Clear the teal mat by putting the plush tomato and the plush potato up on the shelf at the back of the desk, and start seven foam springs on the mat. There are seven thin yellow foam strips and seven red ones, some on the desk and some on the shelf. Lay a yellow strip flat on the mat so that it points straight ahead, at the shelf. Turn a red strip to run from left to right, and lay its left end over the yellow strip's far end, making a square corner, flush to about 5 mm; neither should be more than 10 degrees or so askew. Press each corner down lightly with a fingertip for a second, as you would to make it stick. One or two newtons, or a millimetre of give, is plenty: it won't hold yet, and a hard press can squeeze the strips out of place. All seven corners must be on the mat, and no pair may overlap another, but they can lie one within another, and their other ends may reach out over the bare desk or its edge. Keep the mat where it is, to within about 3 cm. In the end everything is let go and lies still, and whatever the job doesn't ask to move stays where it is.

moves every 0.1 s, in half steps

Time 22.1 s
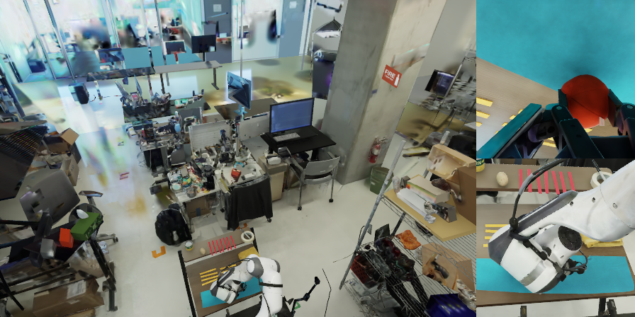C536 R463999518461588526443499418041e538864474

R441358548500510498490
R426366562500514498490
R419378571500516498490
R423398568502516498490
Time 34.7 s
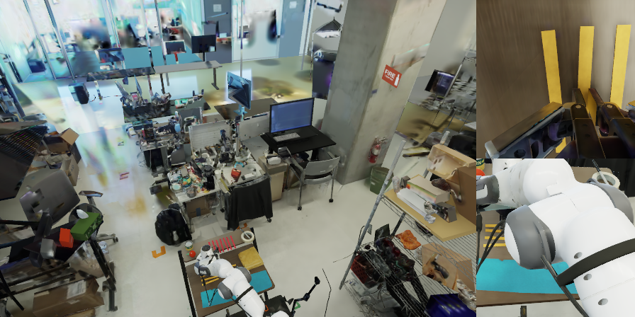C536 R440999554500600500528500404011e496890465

R503484490498500498489
R505466485498500498489
R508450465498510498490
R510436445498522498490
R515432426498538498490
R521430415498550496490
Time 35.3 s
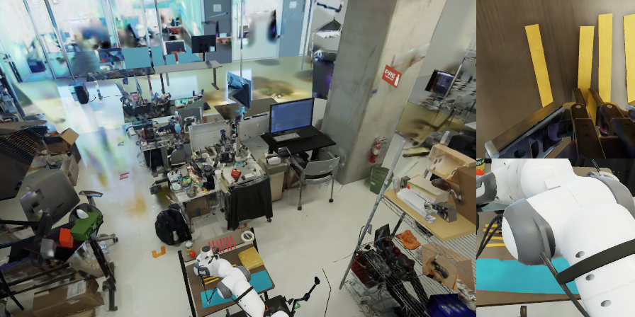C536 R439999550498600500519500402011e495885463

R529438411500556496490
R535444408499560494490
R539450408499560494490
R539454408497562494490
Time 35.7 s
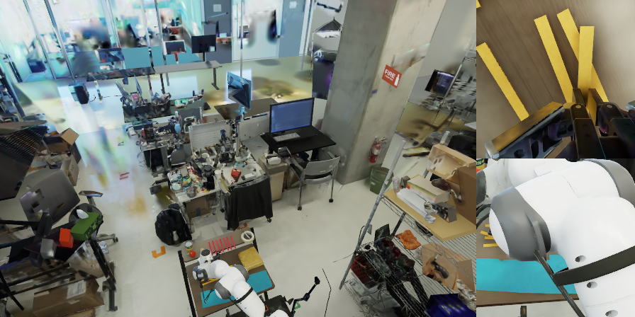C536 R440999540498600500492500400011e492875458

R537454408498562496490
R535456410500562496490
R535456410500562496490
R533456410500562496490
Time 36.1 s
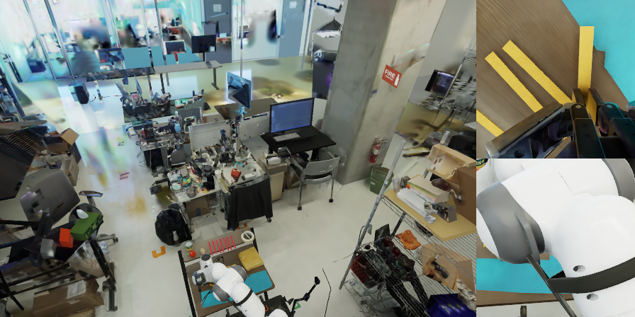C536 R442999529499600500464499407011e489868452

R533458410500562496490
R531458412500562498490
R531458412500562498490e504424445
R531458412498562498490
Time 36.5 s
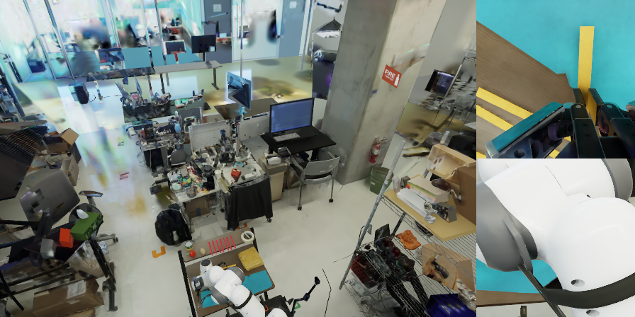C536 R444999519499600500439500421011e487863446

R531458412498562498490
R529460413498562498490
R529462413500562498490
R527464413500562498490
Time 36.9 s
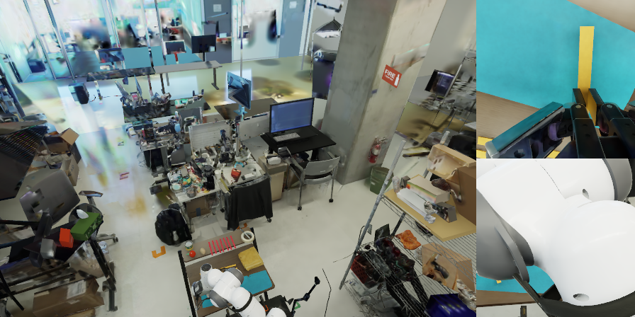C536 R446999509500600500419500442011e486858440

R527470411500558498490
R525472413500554500490
R523472431498540500490
R522480443498526500490
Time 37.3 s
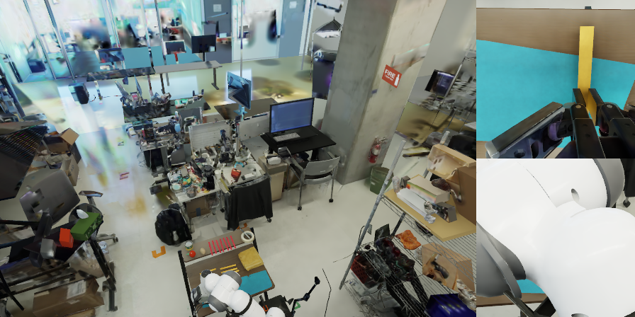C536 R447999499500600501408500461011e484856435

R520484456498516500490
R516488462498510500490
R510490465498508500490
R505492469498506502490
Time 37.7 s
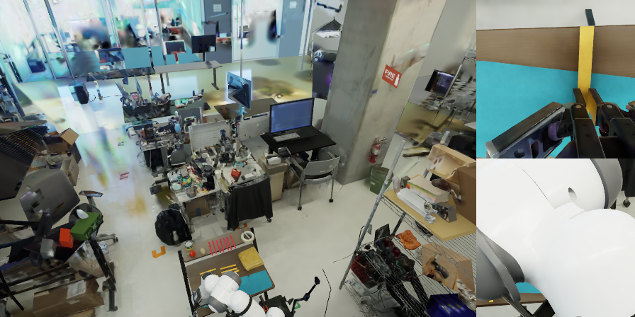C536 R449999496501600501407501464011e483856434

R504494476498506502490
R502492482
R505494485
R503496488
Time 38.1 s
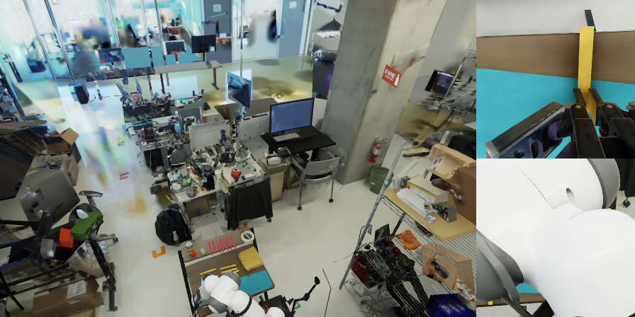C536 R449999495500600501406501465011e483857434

R503496488
R501496490
R499492490
R499490492
